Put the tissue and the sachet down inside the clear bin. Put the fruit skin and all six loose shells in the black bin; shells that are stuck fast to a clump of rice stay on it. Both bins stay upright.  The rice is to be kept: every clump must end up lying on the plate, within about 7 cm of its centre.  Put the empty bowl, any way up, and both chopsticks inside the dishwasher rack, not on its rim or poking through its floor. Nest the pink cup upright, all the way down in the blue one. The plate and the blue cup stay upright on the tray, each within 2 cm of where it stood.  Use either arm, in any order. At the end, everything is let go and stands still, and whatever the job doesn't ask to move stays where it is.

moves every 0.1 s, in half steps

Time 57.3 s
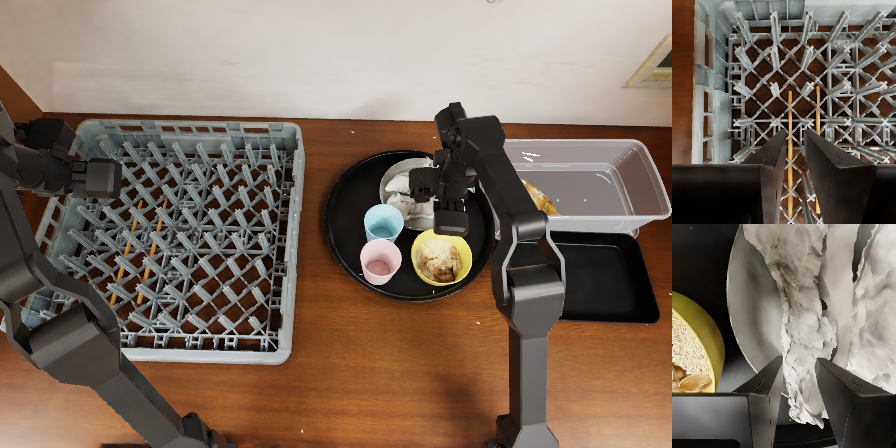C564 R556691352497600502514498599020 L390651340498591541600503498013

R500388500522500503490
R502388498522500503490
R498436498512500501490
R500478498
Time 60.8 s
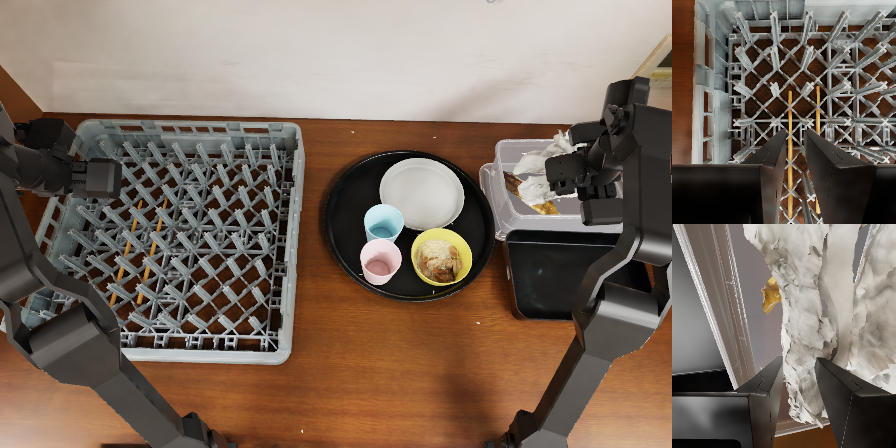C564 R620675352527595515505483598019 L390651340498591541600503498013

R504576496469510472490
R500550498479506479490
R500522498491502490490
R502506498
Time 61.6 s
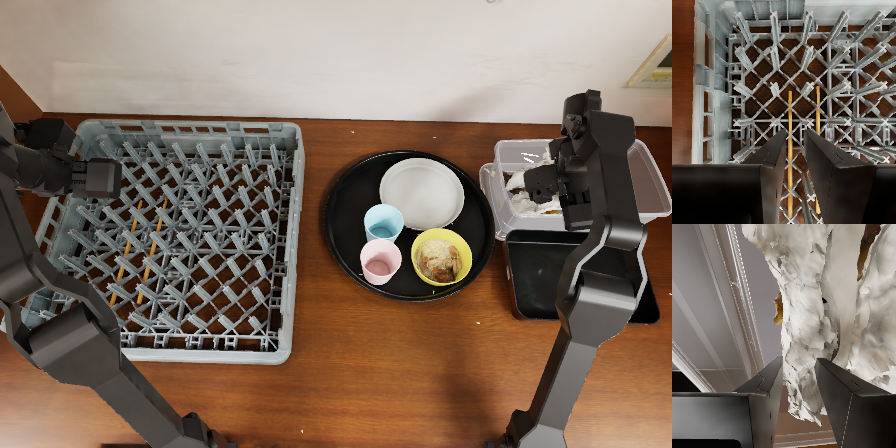C564 R620683351539592504507493600019 L390651340498591541600503498013

hold
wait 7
R500500500500500500516
R500500500500500500516
R500500500500500500511
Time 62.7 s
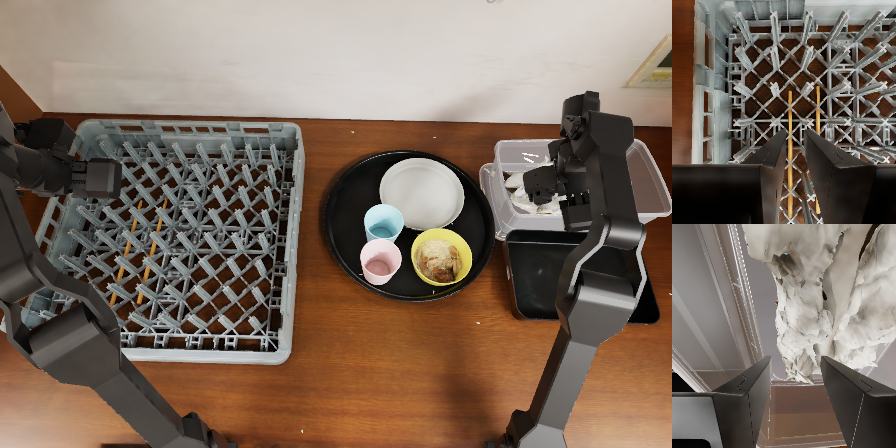C564 R620684351539592503507494600035 L390651340498591541600503498013

hold
hold
hold
hold
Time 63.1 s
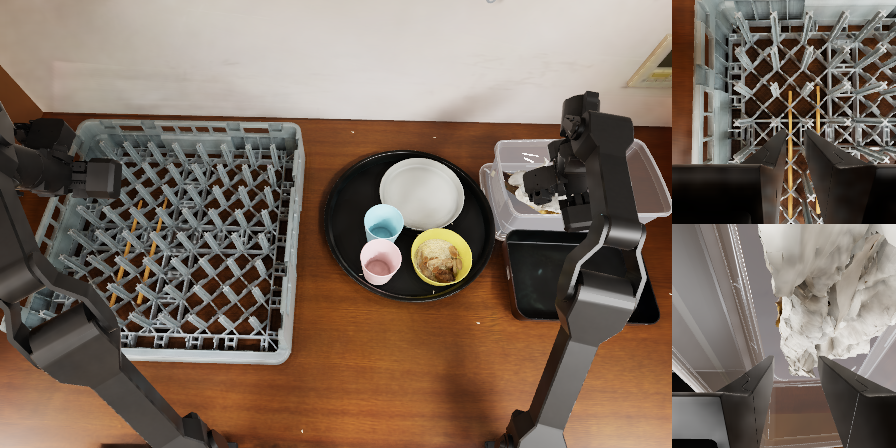C564 R620684351539592503507494600033 L390651340498591541600503498013

hold
R500454502512500495500
R500408502522500491500
R502400500526500491509
R500418500522500491509
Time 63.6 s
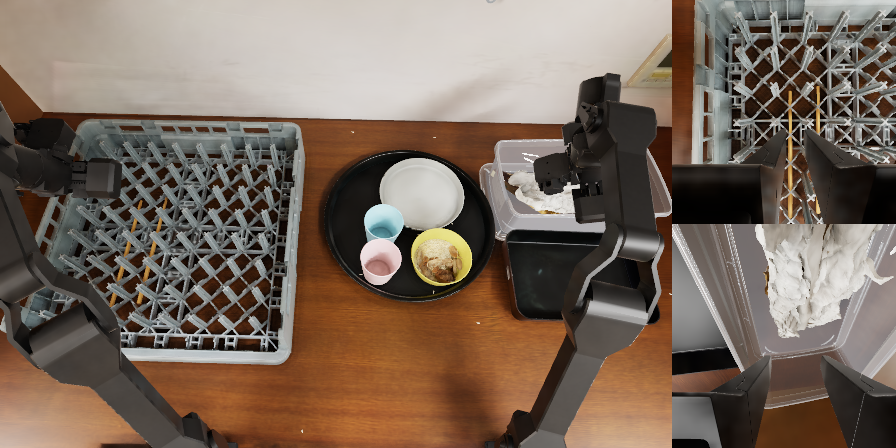C564 R620669352544589515506481598040 L390651340498591541600503498013

R500432500518502493500
R500430500518500493500
R500456500512500495500
R500486498
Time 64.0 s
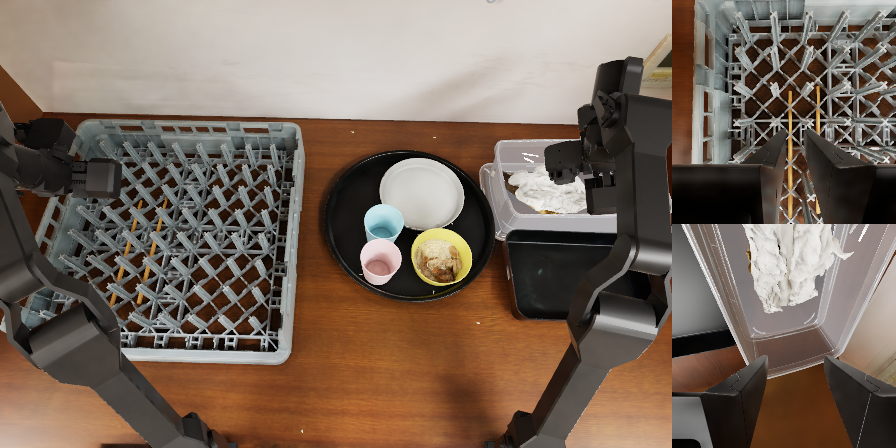C564 R621658352547585523505471596042 L390651340498591541600503498013

hold
hold
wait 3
R496500500
R488504501502502504500
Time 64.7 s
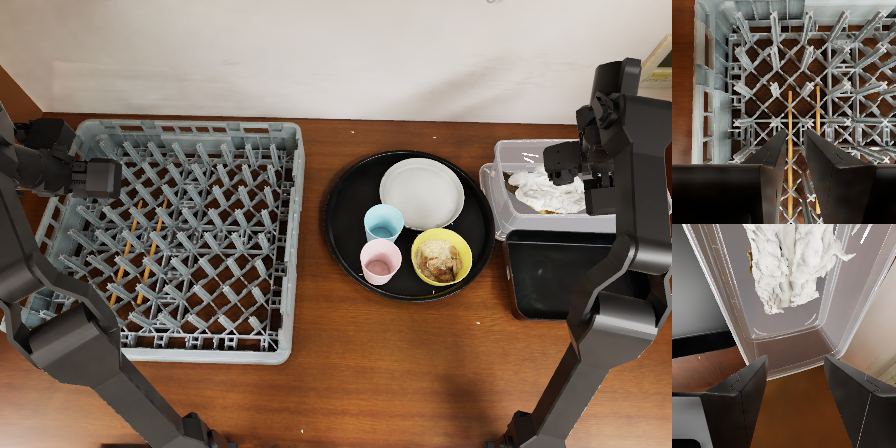C564 R620659352547585523505472596042 L390651340498591541600503498013

R480508501504506508500
R470512500507510512500
R462516498509514514500
R452522494509516518500
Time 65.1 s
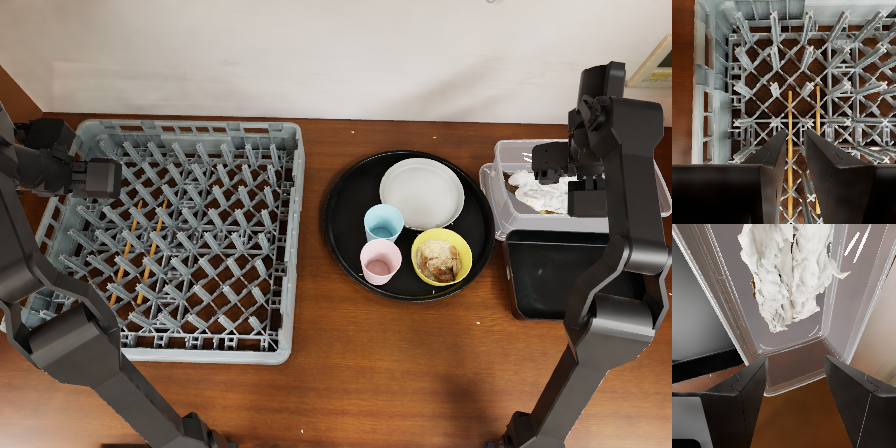C564 R614661352542588523515468594042 L390651340498591541600503498013

R444524493509518520500
R437528489509520522500
R431530487509524524500
R427532482507528526500
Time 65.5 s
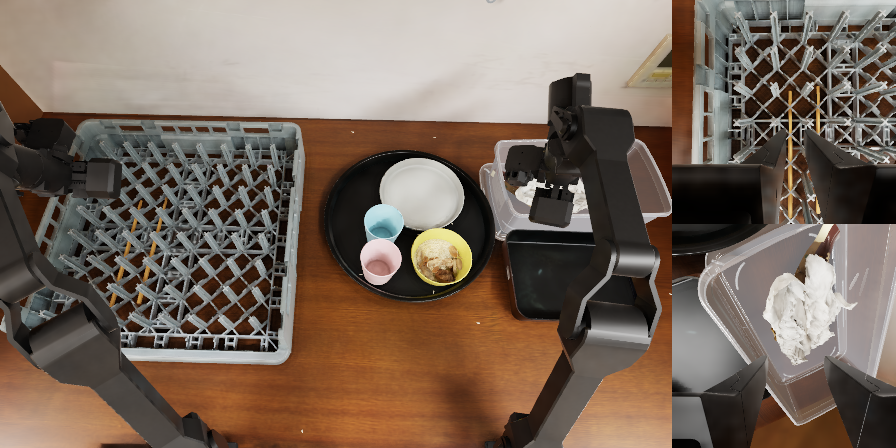C564 R600667349533592522534466588042 L390651340498591541600503498013

R423532478505528528500
R422534472505530528500
R422532468503532528500
R424532464501534526500
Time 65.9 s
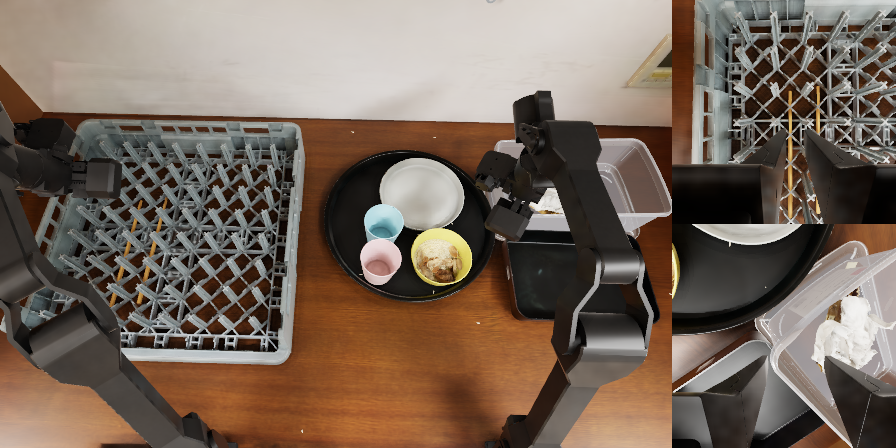C564 R585673344521596518558472577042 L390651340498591541600503498013

R424532460499536524500
R426532458497536524500
R430530454495536522500
R437530451493536520500
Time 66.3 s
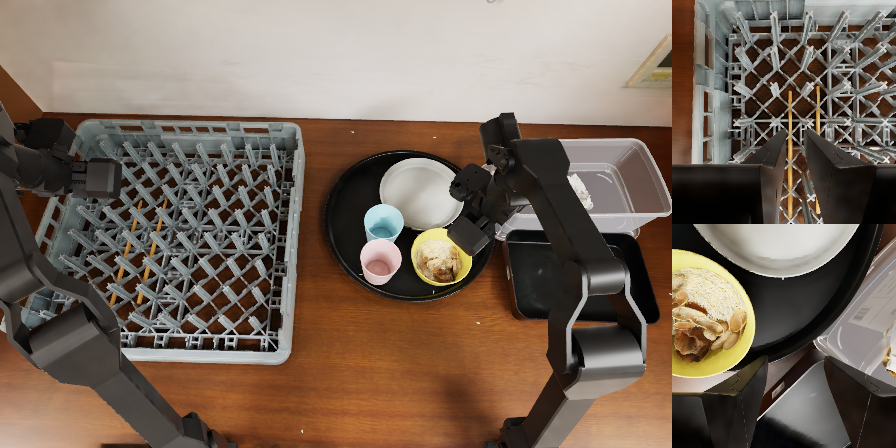C564 R570678335511599511579484559042 L390651340498591541600503498013

R441528451493536518500
R445526451493534516500
R450522453493530514500
R456520456491528512500
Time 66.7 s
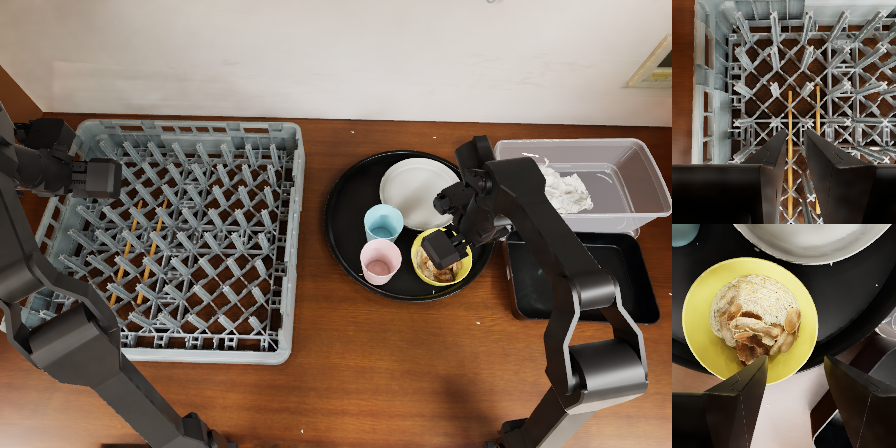C564 R560683325505600504591494541042 L390651340498591541600503498013

R462516462493526510500
R470514465492522508500
R478510471494518504500
R483508479494512504500
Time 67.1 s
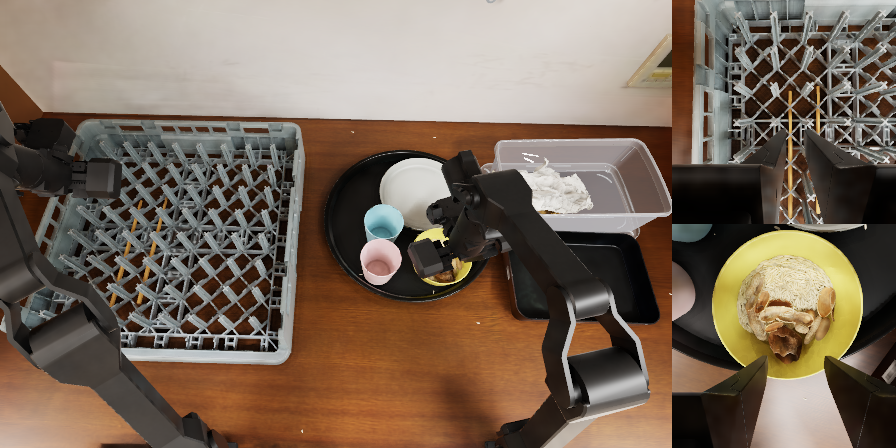C564 R554685319501600499596499527042 L390651340498591541600503498013

R489504487498506502500
R496502494
hold
hold
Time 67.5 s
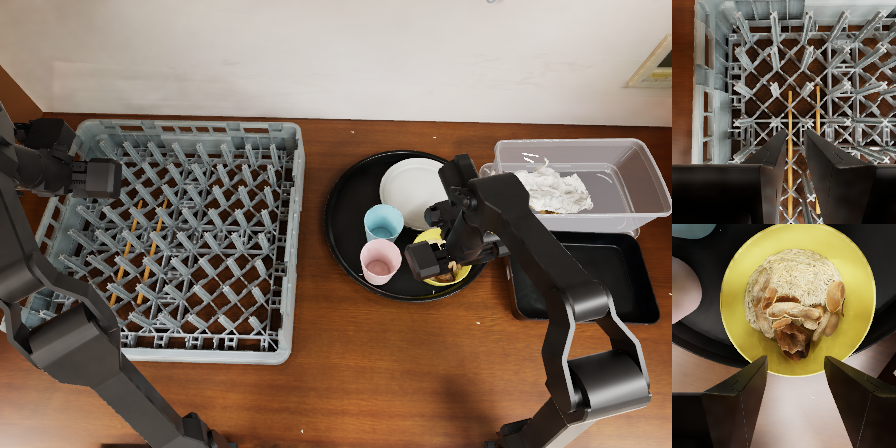C564 R553685318500600499597500525042 L390651340498591541600503498013

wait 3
R500524502496500500500
R500566502490502499500
R500578500490500497500
R502544500
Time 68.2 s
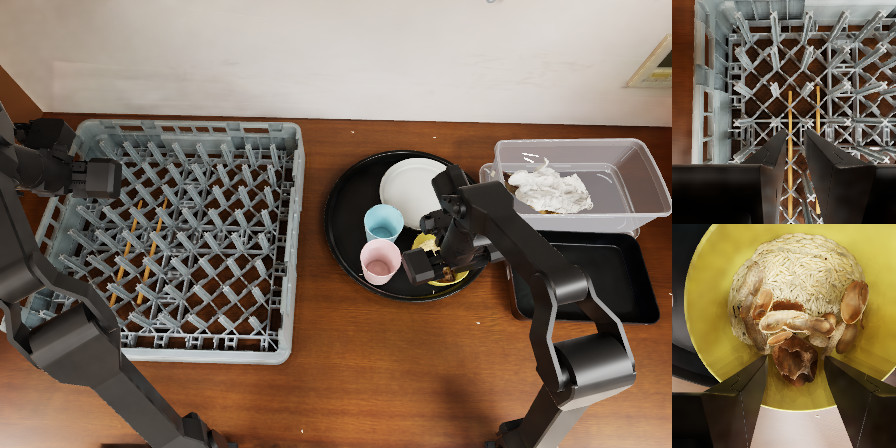C564 R553695317501600494597500525042 L390651340498591541600503498013

R502512502
R500500502
hold
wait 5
R502500500500500500480
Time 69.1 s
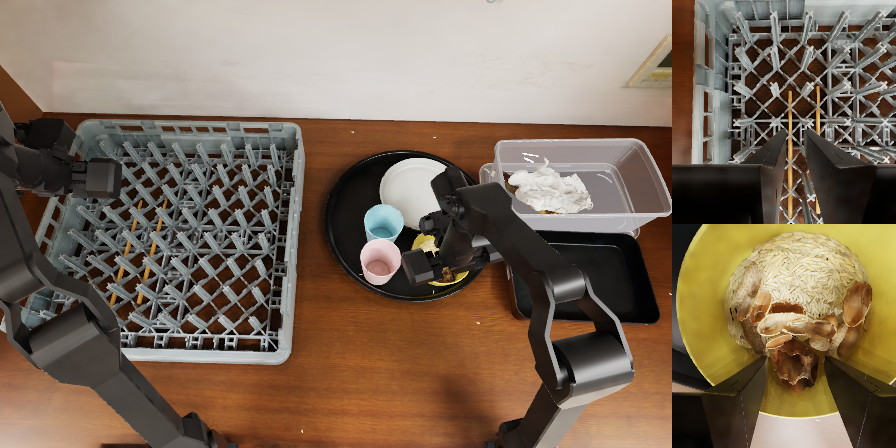C564 R553696318502600494597500525038 L390651340498591541600503498013

R500500500500500500480
R500500498500500500490
R500502498500500500492
R500500500500500500492
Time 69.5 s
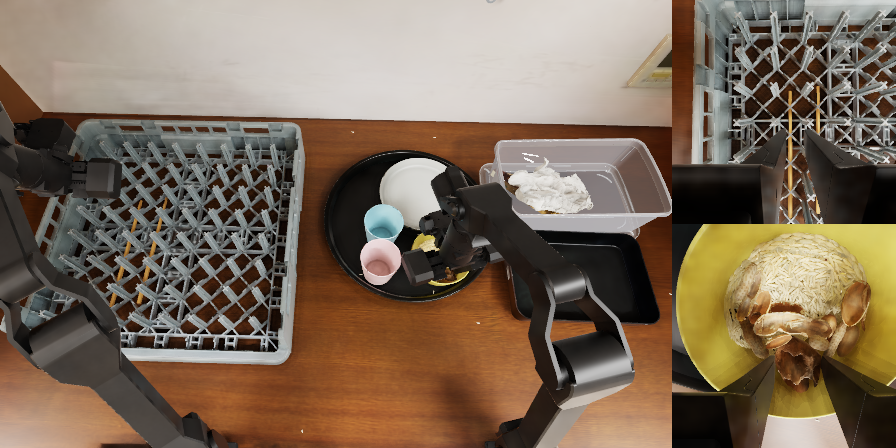C564 R553696318502600494597500525031 L390651340498591541600503498013

R502500500498500500492
R502452500
R500406498
R500380498
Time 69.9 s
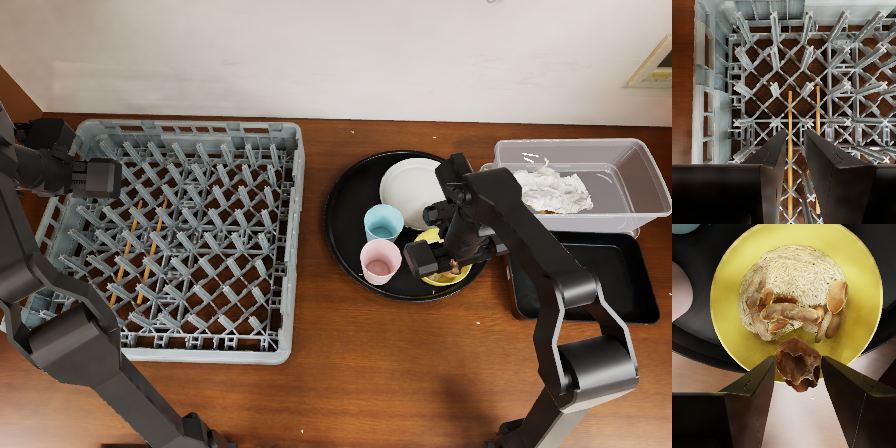C564 R554685318502600493597500525031 L390651340498591541600503498013

R500380498
R500430498
R500476498
hold
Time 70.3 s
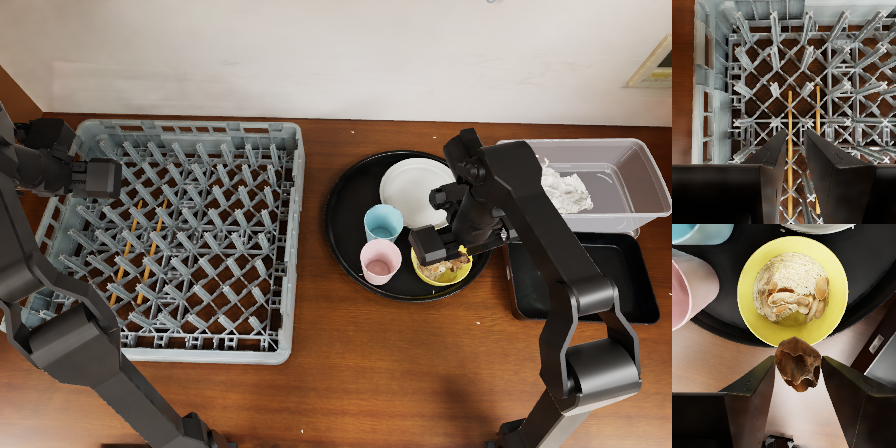C564 R554673318502600493597500525031 L390651340498591541600503498013

hold
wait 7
R508502504502502500490
R529510515504510500490
R557520527506518502490
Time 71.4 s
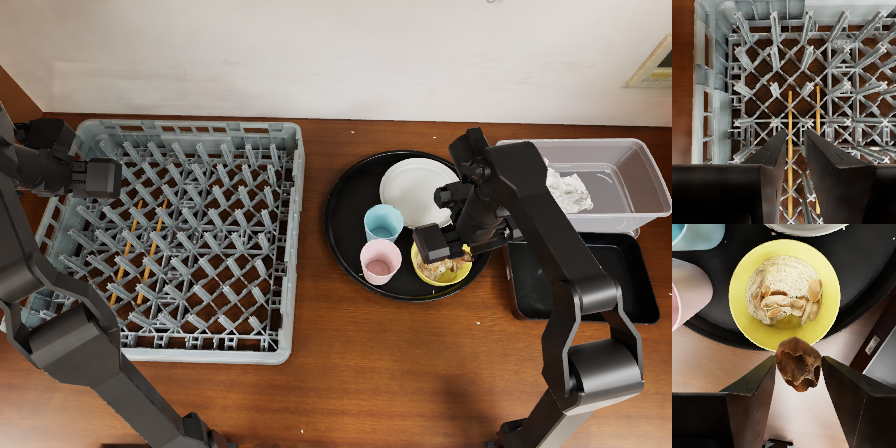C564 R557674320501600495598500521030 L390651340498591541600503498013

R590530537510526501490
R618536538512532501490
R640542535514538499490
R657544524514542499490
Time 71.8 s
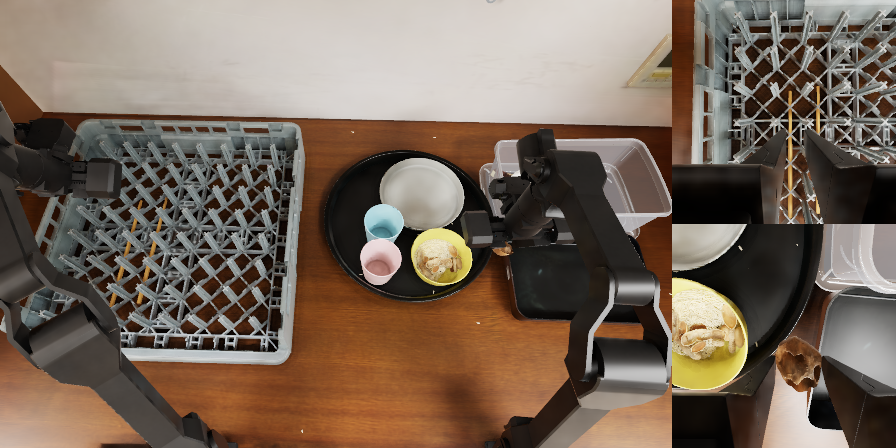C564 R582681327501600503600500497030 L390651340498591541600503498013

R673546507516544497490
R678546489516542495490
R673544473514542493490
R660542458512540493490
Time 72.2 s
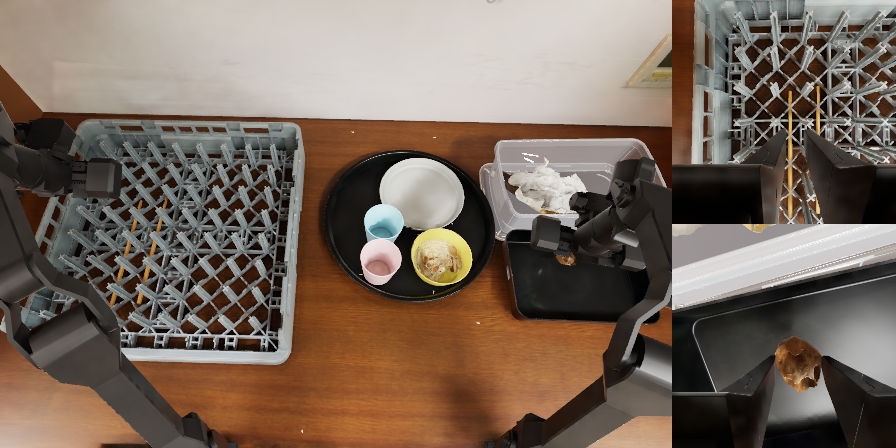C564 R616691325506599513594498467030 L390651340498591541600503498013

R642534449510536493490
R615528448510530493490
R586520456506522494490
R549514471504512496490
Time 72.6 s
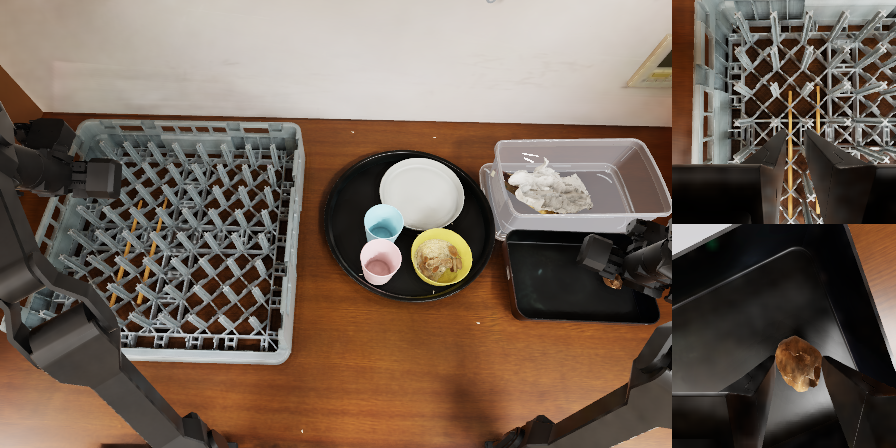C564 R637696316513598516586497449030 L390651340498591541600503498013

R517504489
hold
hold
hold
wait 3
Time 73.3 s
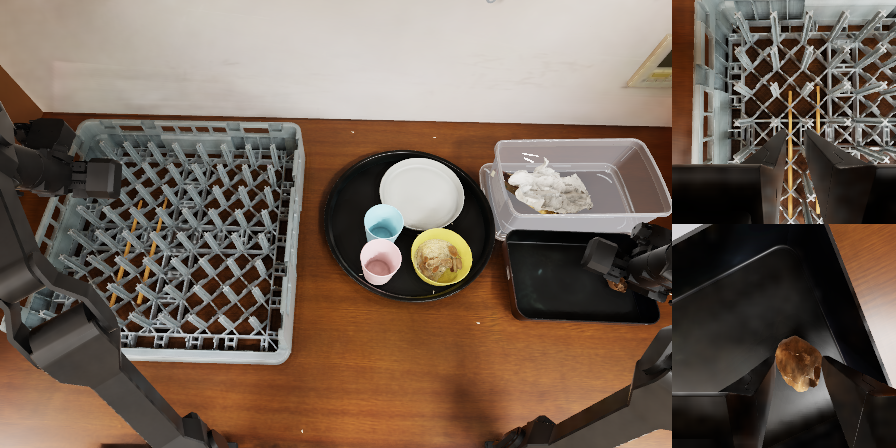C564 R639696315514598517586497448030 L390651340498591541600503498013

R500498502500500500514
R500500502500500502512
R498474500500500502508
R500448498
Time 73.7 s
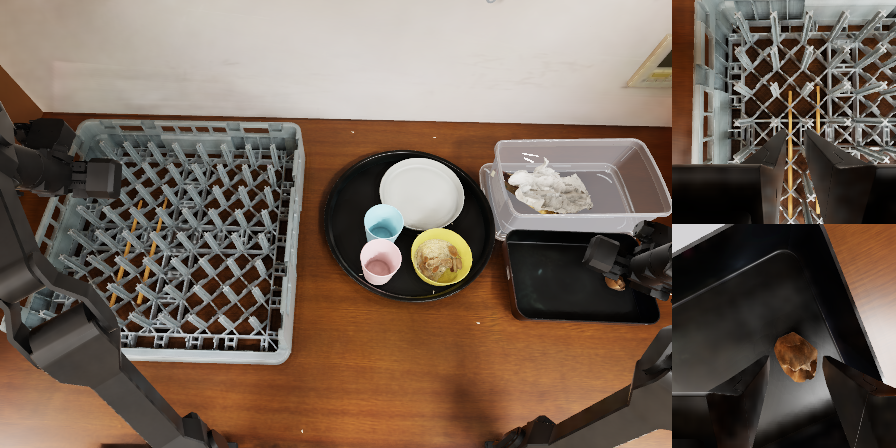C564 R638693315513598517586497449040 L390651340498591541600503498013

R498448500500500500484
R500464500500500500484
R500484498500500500494
R500496500500500500506
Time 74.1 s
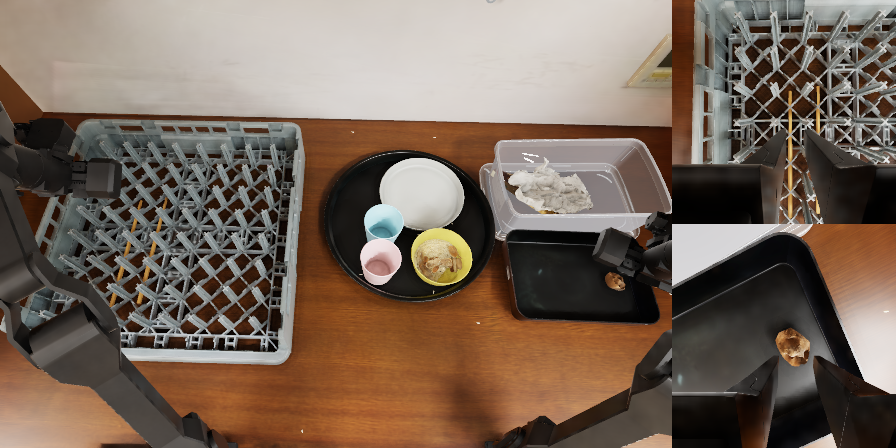C564 R639687315513598517586497449025 L390651340498591541600503498013

hold
hold
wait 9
R496500502498496500500
R485500511498486498500
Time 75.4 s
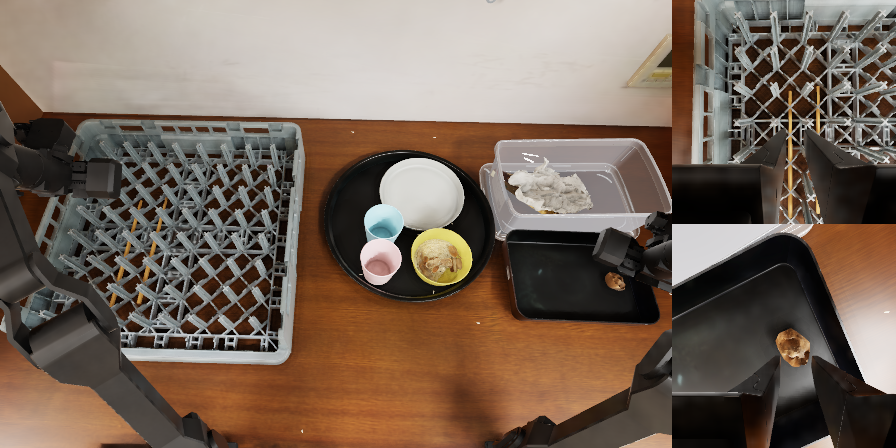C564 R638687316513598517587497450023 L390651340498591541600503498013

R467500520496472498500
R449500529494460498500
R434498535492448496500
R418500538490438497500
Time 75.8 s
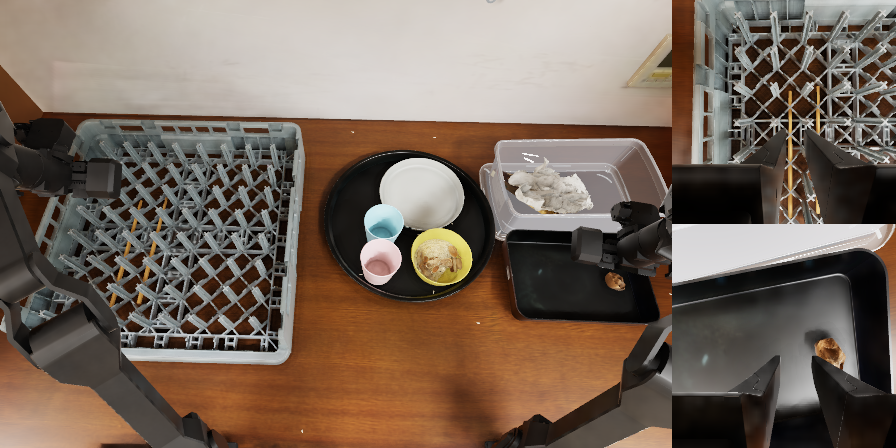C564 R627687321509598516598495479023 L390651340498591541600503498013

R408500539490430497500
R398498537490424497500
R388498534488416495500
R383498528490412495500
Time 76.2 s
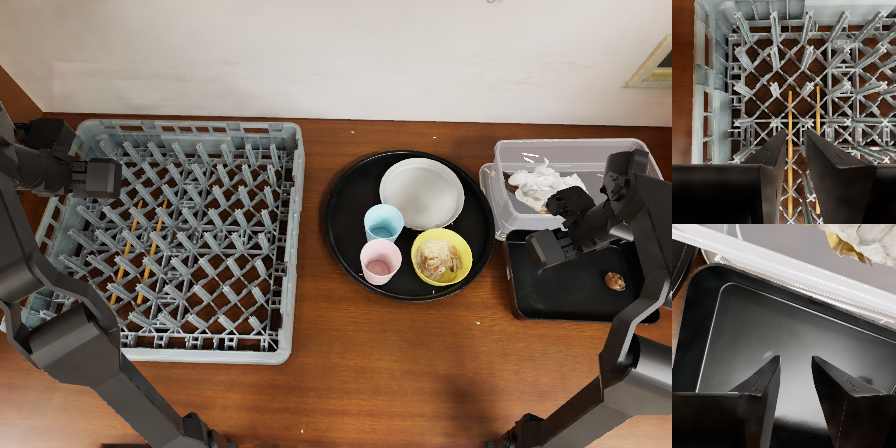C564 R606687328502599513594493534023 L390651340498591541600503498013

R381498522490410495500
R378500512490410495500
R382498506490412495500
R386500498490414497500
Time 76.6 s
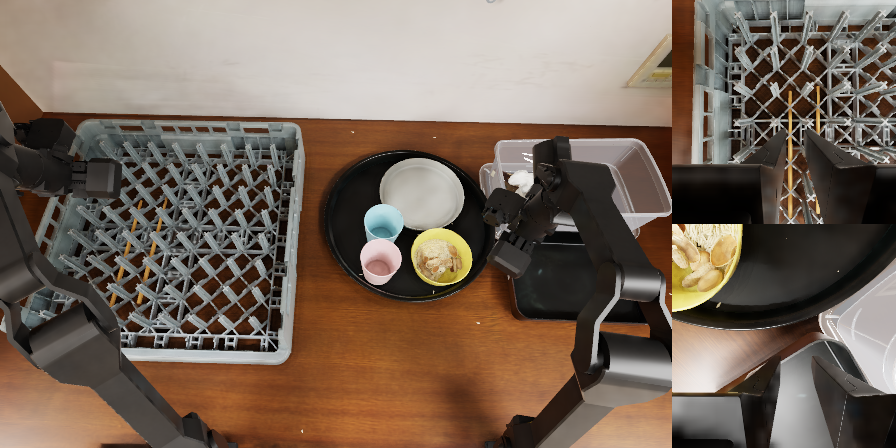C564 R582687329498600507556496583023 L390651340498591541600503498013

R393498491492420496500
R403498489494426496500
R415500484494432496500
R427498484494440498500
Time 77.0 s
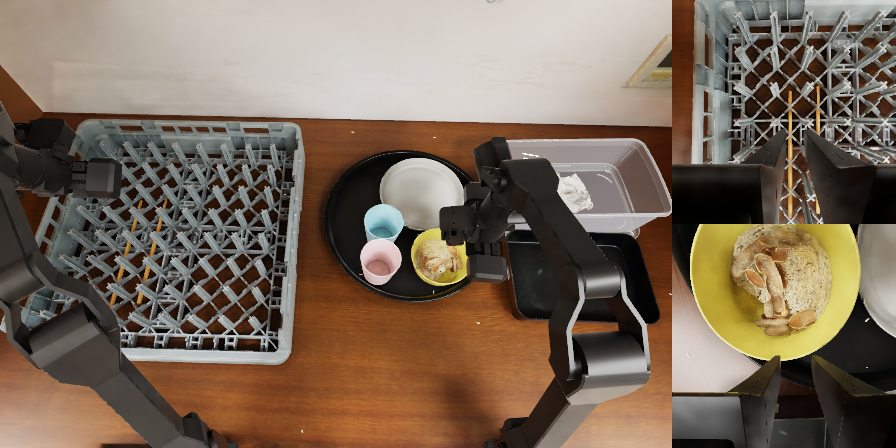C564 R564686326497600501508500600023 L390651340498591541600503498013

R443496485496452498500
R459496486498466498500
R476498491498480500500
R490500495498492500500
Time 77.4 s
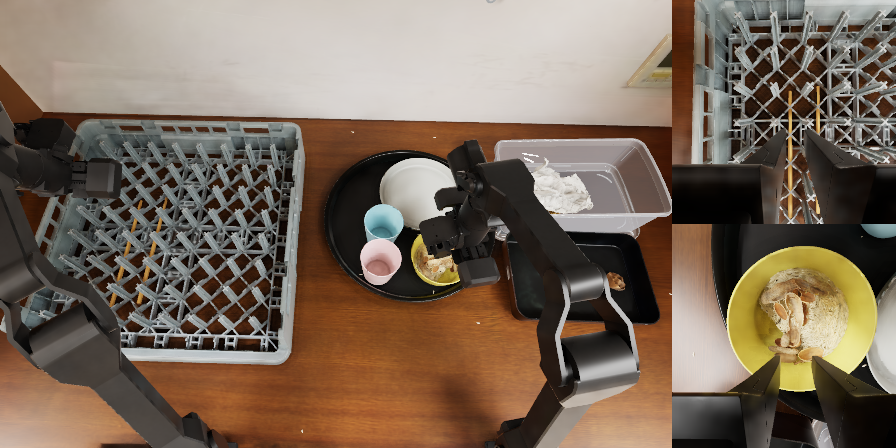C564 R557686324497600498487501599023 L390651340498591541600503498013

hold
hold
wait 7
R490524501
R474570499
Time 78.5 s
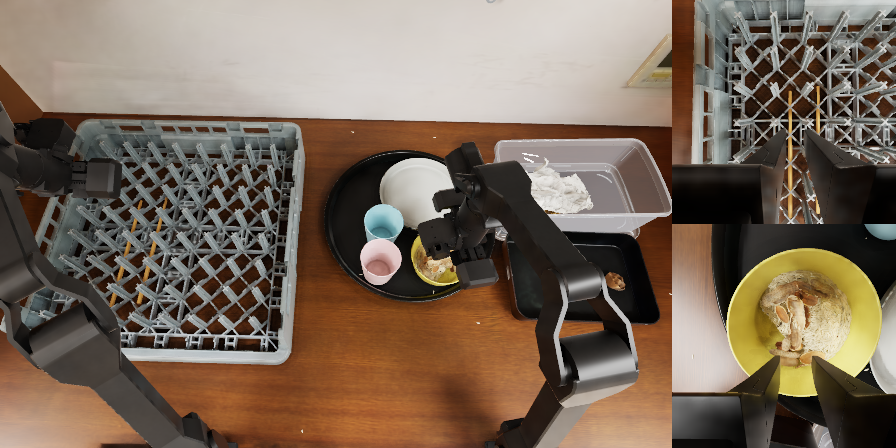C564 R556689324497600498487502599023 L390651340498591541600503498013

R468582498
R482548497
R494510502
hold
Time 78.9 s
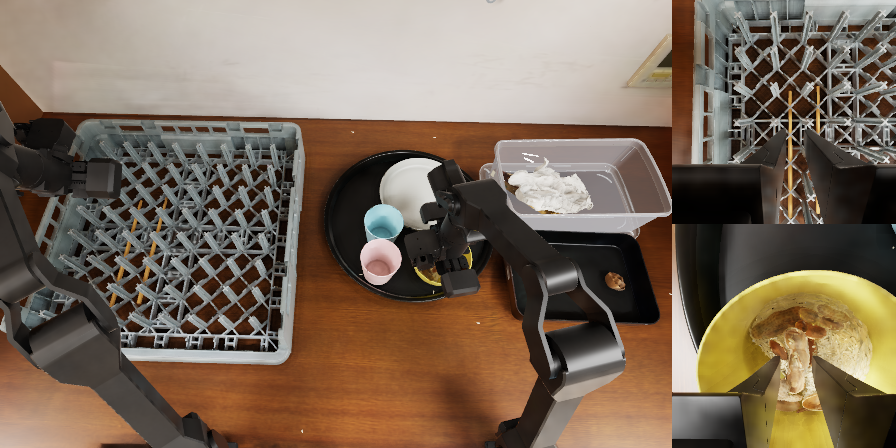C564 R553698323497600498487502599023 L390651340498591541600503498013

hold
hold
hold
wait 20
R500498500500500500485
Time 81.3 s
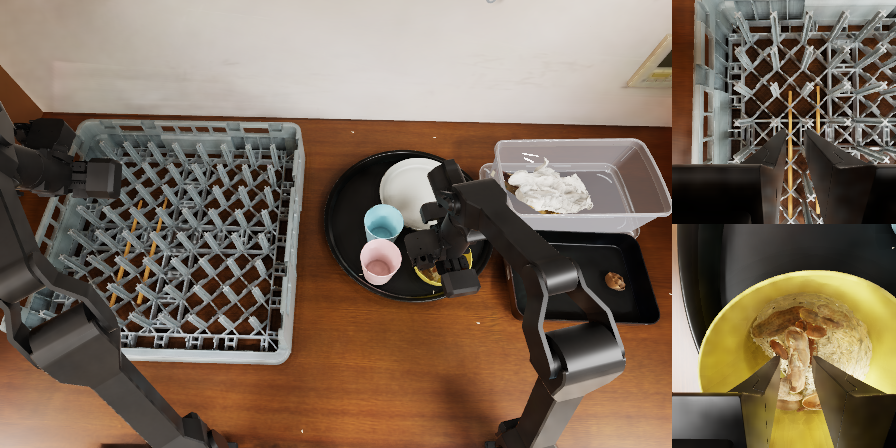C564 R553697323497600498487502599019 L390651340498591541600503498013

R500500500500500500485
R500502498500500500494
hold
hold
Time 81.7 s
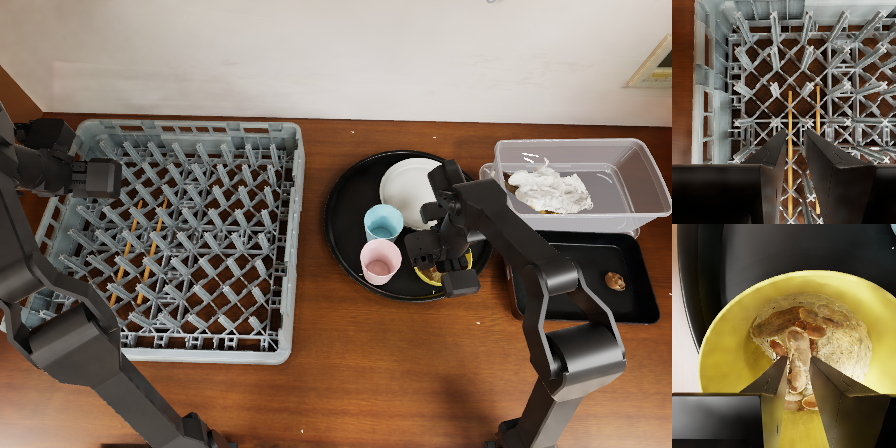C564 R553697323497600498487502599013 L390651340498591541600503498013

hold
R500458498500500500504
R500414498
R500392500
R502394498
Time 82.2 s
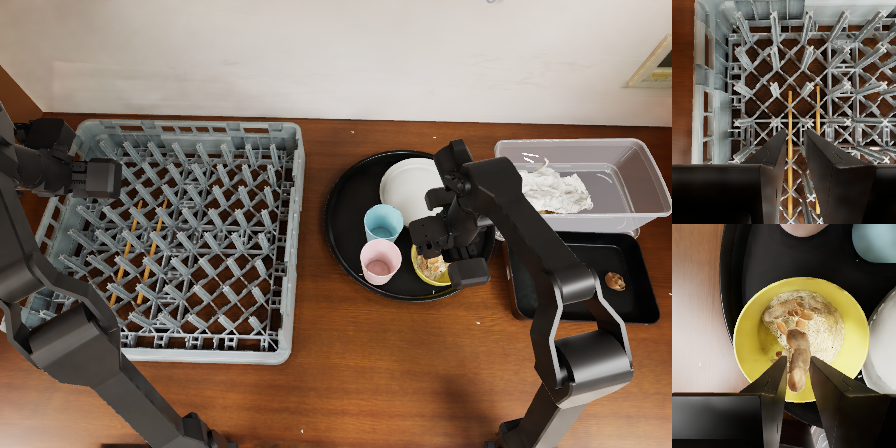C564 R552682323497600498487502599013 L390651340498591541600503498013

R500396498
R500394498
R502436498
R502480500
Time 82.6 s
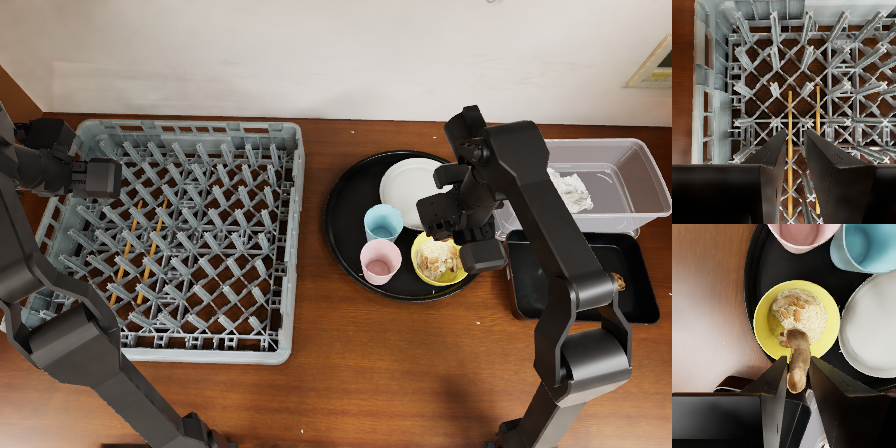C564 R553665323497600498487502599013 L390651340498591541600503498013

R500504502
hold
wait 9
R510504501500506500500
R537516510500524500500
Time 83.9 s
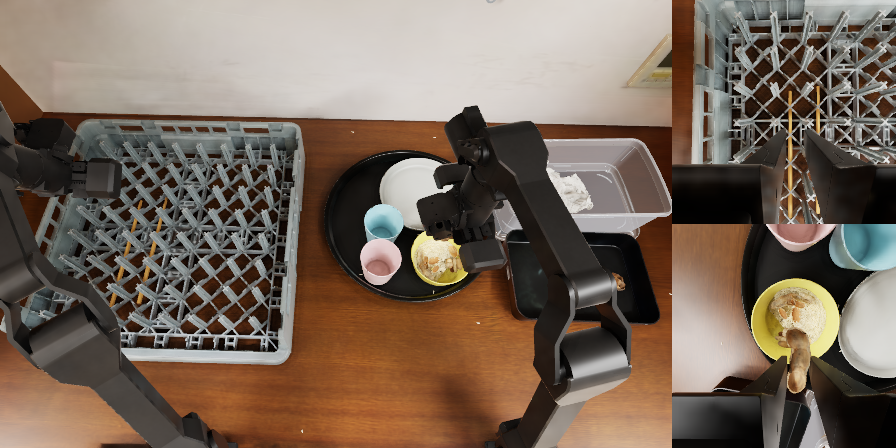C564 R554667324497600498490502599013 L390651340498591541600503498013

R575534516500546500500
R613552516500568502500
R641566509500582502500
R660572494500594502500
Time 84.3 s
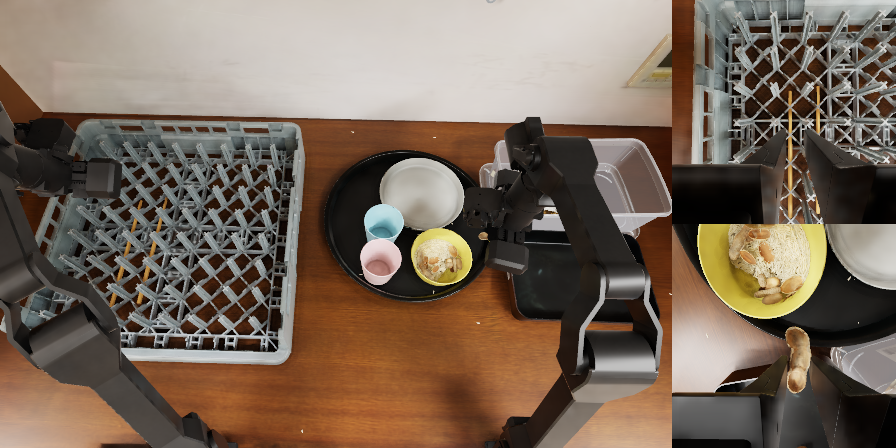C564 R577678326497600499538502592013 L390651340498591541600503498013

R669576473500600502500
R666578453500600502500
R653576436500598502500
R632566427500590500500
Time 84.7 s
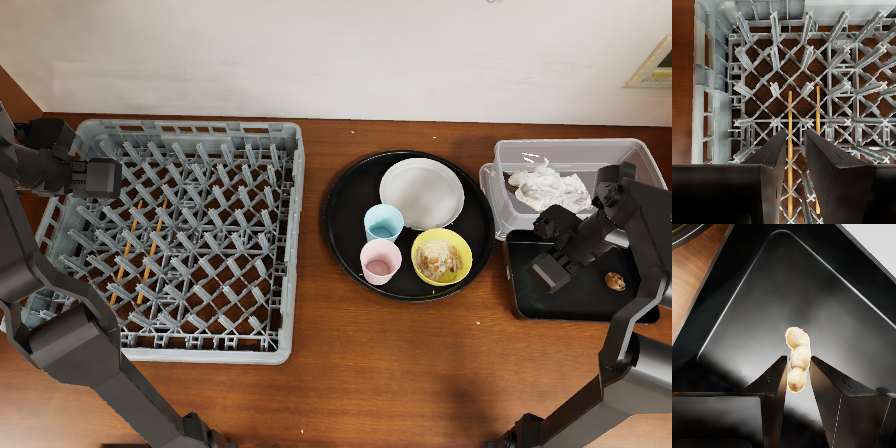C564 R608693317498600501589502546013 L390651340498591541600503498013

R604556429500576500500
R575542440500558500500
R542526462500534502500
R515510485500512500500
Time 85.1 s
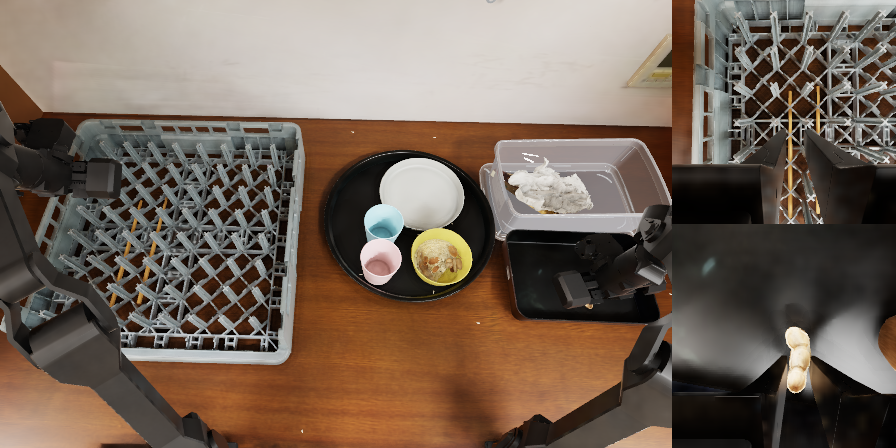C564 R622700307499600501599501513013 L390651340498591541600503498013

hold
hold
hold
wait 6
R500500498500500500514
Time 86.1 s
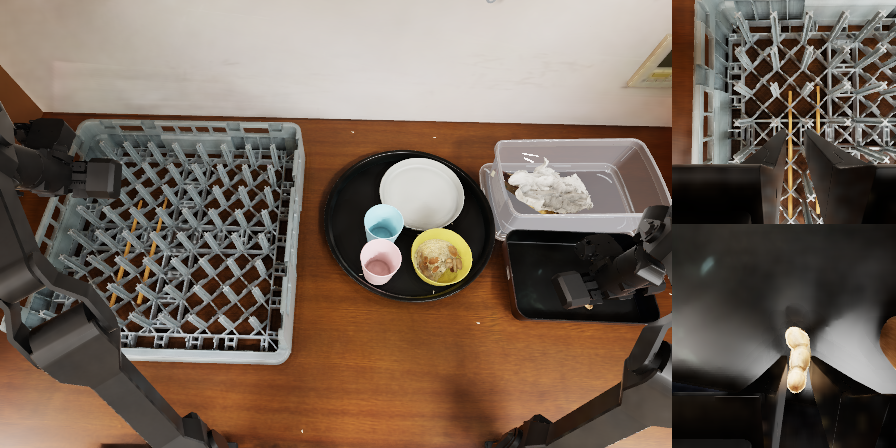C564 R621700307499600501599501513015 L390651340498591541600503498013

R500498500502500500512
R498470500500500500507
R500438500
R500436500502500500494
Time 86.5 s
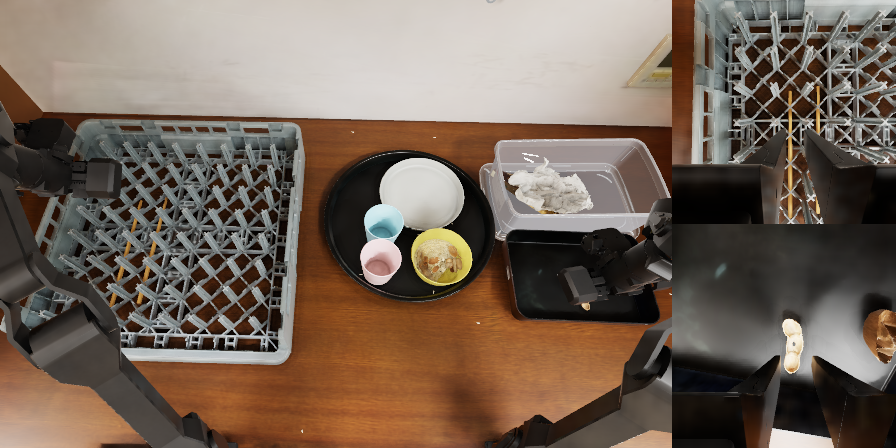C564 R622693307499600501599501513022 L390651340498591541600503498013

R500452500502500500493
R500476500
R500492500
hold
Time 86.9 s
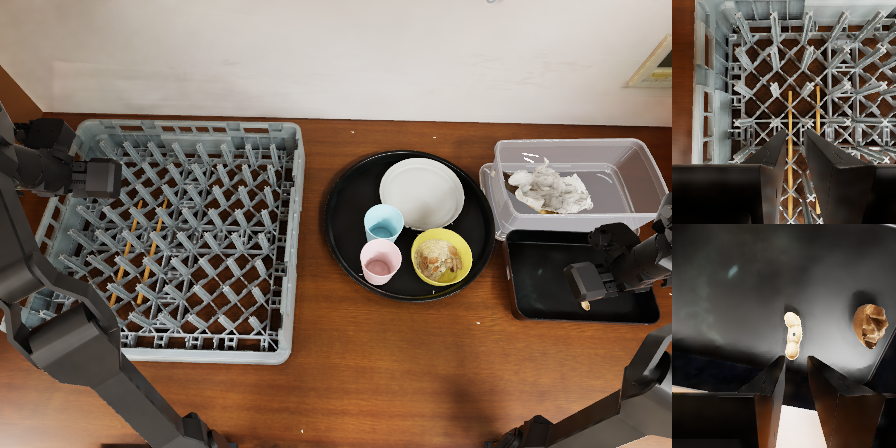C564 R621688307499600501599501513016 L390651340498591541600503498013

hold
R494500504
R475498517
R446498535500498502500
R418498548
R395496553500494502500
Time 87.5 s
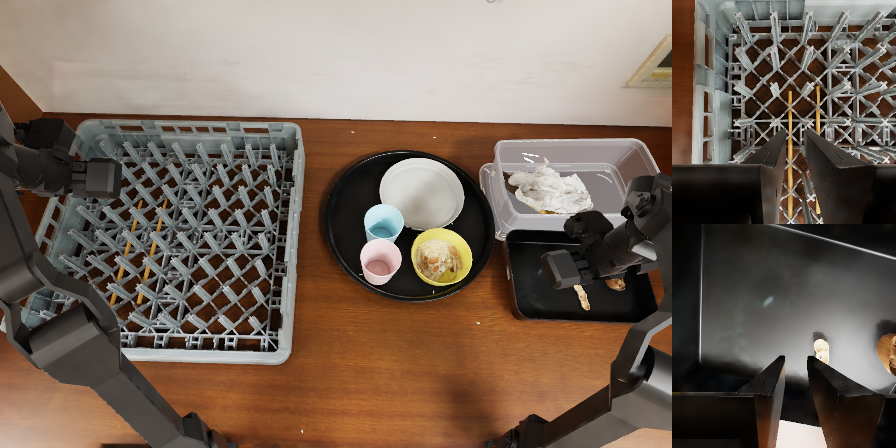C564 R610688314499600501599501515016 L390651340498591541600503498013

R375494552500494502500
R358496545500494502500
R348496534500494502500
R343494522500494502500
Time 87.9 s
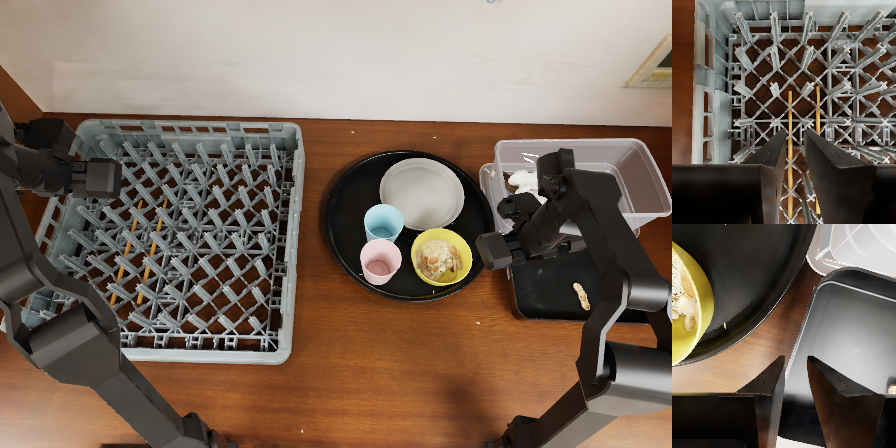C564 R581687322498600500598501520016 L390651340498591541600503498013

R346494508500492502500
R356494495500494502500
R373494486500496502500
R395496481500496500500
